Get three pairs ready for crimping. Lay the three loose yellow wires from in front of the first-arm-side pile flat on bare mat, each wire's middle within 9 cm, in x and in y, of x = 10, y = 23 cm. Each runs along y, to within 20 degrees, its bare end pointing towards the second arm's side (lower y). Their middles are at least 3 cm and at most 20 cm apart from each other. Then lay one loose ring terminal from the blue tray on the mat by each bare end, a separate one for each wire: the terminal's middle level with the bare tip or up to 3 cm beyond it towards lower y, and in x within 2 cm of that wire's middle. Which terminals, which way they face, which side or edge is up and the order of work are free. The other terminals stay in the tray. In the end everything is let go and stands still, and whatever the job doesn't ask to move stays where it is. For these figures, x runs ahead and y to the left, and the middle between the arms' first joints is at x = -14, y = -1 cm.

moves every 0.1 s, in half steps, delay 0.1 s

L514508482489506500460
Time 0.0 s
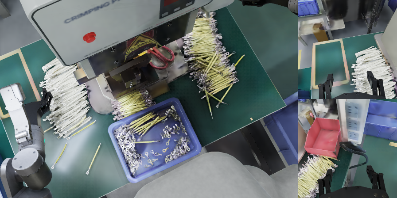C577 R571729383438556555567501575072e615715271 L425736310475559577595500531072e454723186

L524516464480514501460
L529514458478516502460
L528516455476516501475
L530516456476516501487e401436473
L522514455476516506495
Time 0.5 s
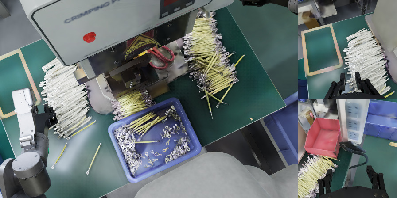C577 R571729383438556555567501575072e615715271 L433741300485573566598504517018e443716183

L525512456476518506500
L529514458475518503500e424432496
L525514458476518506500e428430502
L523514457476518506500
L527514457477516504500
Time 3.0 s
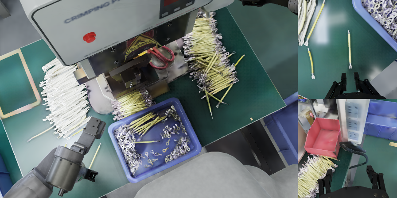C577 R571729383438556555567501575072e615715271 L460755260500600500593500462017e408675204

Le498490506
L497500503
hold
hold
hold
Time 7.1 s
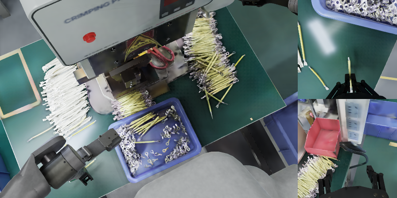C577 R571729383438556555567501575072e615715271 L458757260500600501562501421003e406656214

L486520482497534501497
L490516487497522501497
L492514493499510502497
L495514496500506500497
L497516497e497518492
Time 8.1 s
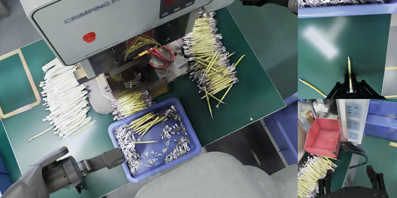C577 R571729383438556555567501575072e615715271 L456763256500600500541500409009e407651216

L497502501e497516490
Le497518490
L503504497
hold
hold
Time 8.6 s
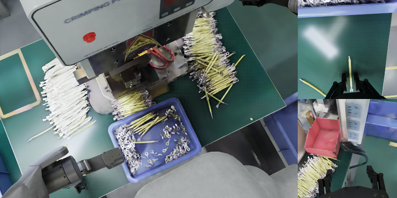C577 R571729383438556555567501575072e615715271 L456763257500600500541500409016e406653214

hold
L495482502500494500500
L490464505500488500500
L477460515502476501500
L468466522502464501500
L459480527502460501500
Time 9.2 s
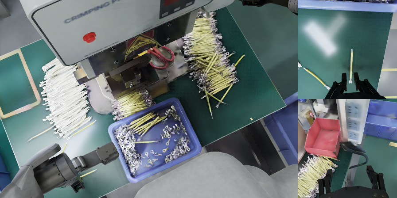C577 R571729383438556555567501575072e615715271 L454757257501600499552499415016e406652210

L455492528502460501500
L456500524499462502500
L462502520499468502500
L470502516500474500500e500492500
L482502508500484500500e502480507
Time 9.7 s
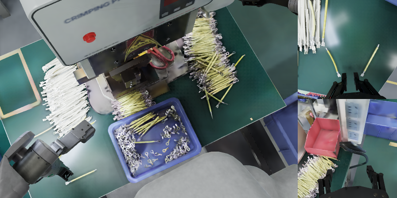C577 R571729383438556555567501575072e615715271 L445756263501600500576499435016e406655205

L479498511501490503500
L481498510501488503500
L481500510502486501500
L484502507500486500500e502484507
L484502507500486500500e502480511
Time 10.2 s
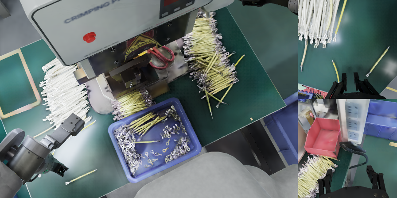C577 R571729383438556555567501575072e615715271 L441756265501600500583500444016e406653206

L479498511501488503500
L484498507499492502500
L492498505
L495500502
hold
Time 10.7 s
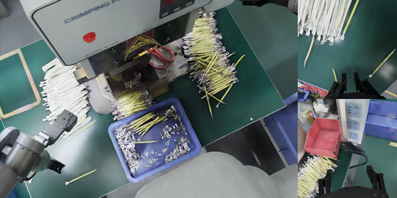C577 R571729383438556555567501575072e615715271 L439756266500600500587500450016e406651207

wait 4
L485500490
L471500480
L464498476
L464498476
L468498477
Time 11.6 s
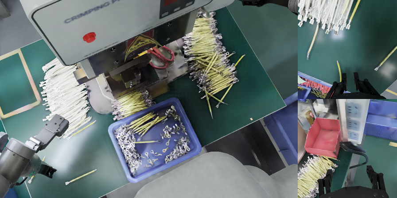C577 R571729383438556555567501575072e615715271 L432756262499600500587500450016e406650201

L475500482
L480500486
L488498491e500514477
L490498494e502516477
L492502493
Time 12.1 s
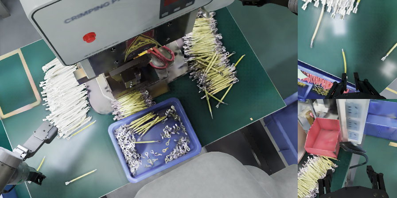C577 R571729383438556555567501575072e615715271 L427756259499600500587501450016e406651194

L491502490
L488500491
L488500493
L488500493
L493500497e501510485
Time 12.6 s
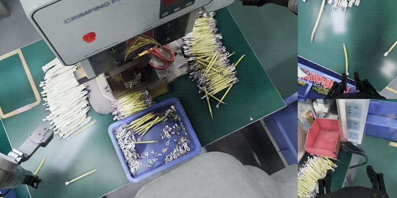C577 R571729383438556555567501575072e615715271 L424756256500600500587500450016e407652191

Le502510490
hold
hold
hold
hold
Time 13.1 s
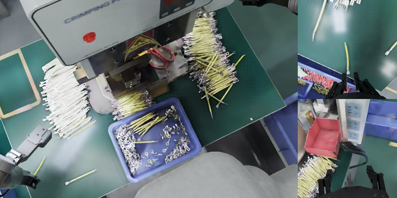C577 R571729383438556555567501575072e615715271 L423756256500600500587500450016e407654190

L508514514
L514528529500504500500
L511534526
L506534513
L502524505
L503514503
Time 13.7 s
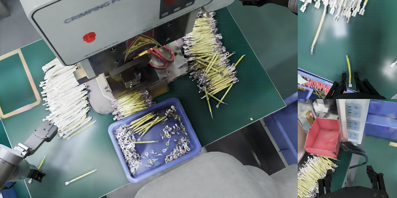C577 R571729383438556555567501575072e615715271 L425762261500600500586500449016e406654197

L501510503500500500490
L502510501500500500490
L500506500500500500488
L500502500500500500495
hold
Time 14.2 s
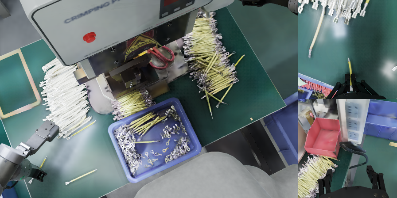C577 R571729383438556555567501575072e615715271 L425764261500600500586500449003e406655198

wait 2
L500490500
L500478500
L501458503
L501446503
L500464504
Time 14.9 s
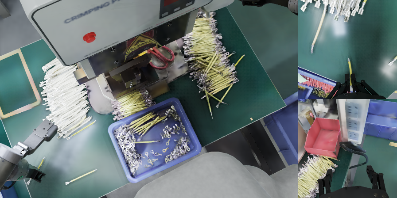C577 R571729383438556555567501575072e615715271 L425759260500600499586500449003e406654197

L502486505
L502496501
hold
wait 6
L522500504500512500497
L542500508500524500497
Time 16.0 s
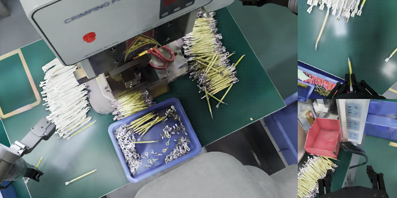C577 R571729383438556555567501575072e615715271 L426756261500600500585500448003e406653196

L555500508501530498497
L553500508501530498497
L553500508500530500497
L552500509500530500497
L555502508500530500497
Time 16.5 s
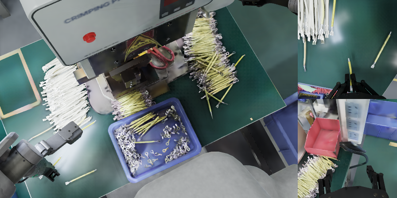C577 R571729383438556555567501575072e615715271 L438756263500600500570500429003e406651203

L554504506500530500497
L547514505500528500497
L539520504498524499497
L530520501498518499497
L517522500500510500497
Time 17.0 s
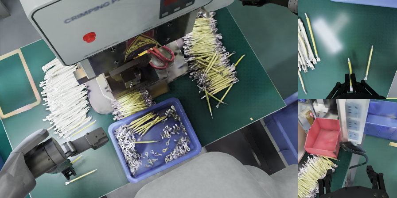C577 R571729383438556555567501575072e615715271 L449758265500600500552500414003e407650213

L509522499500506500497
L504520500
L504518501
L504518501500502500497
L506516500
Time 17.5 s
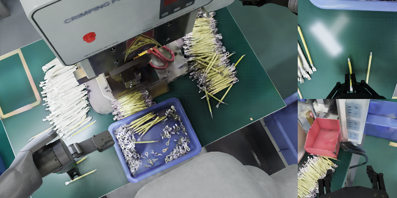C577 R571729383438556555567501575072e615715271 L451762265500600500548500412003e407652217

L502508501500502500514
L502502501500502500508
L499502502500502500505
L499504502
Le500510496
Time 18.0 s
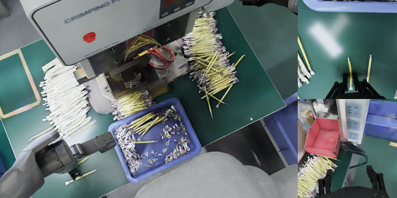C577 R571729383438556555567501575072e615715271 L452763265500600500547500412011e407652218

Le498510495
hold
hold
hold
L502480507
L501460513501498498500
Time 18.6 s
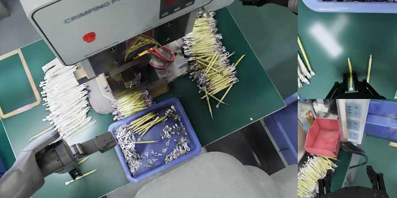C577 R571729383438556555567501575072e615715271 L452763265500600500546500411010e407653218

L503456536503496497500
L505466549504494495500
L505482558504496495500
L507492560506496496500
L505498538
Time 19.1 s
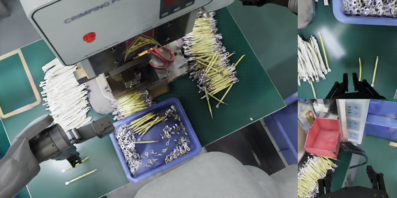C577 R571729383438556555567501575072e615715271 L453756274504600502550500413010e408650220

L505502532501498498500e509492527
L506502534501496496500e511488532
L502500539
L498500523
L501500520
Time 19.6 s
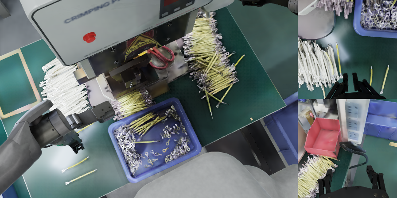C577 R571729383438556555567501575072e615715271 L454756283505600504552500415010e410649227

L504500519501498498500
L505500519
L502502516e507490516
L502502516501498498500e509488516
L500500517
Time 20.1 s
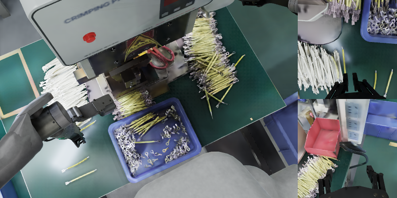C577 R571729383438556555567501575072e615715271 L455756286507600504553500415010e411648230

L500500517
L500500511
L500500504
hold
hold
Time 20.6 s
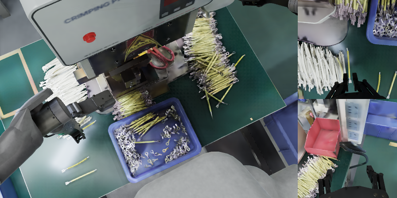C577 R571729383438556555567501575072e615715271 L455756289507600505554500416010e412648233

L514518503495500507500
L526536506490498515500
L523536502492500510500
L511526500e515502527
L497514501e511486515
L492504505
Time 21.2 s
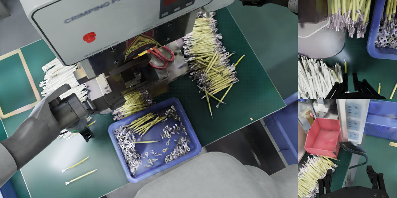C577 R571729383438556555567501575072e615715271 L459762289501600500554499416010e416651241

L490500509
L493502506
L497506503
L497508501
L497510501e505496508
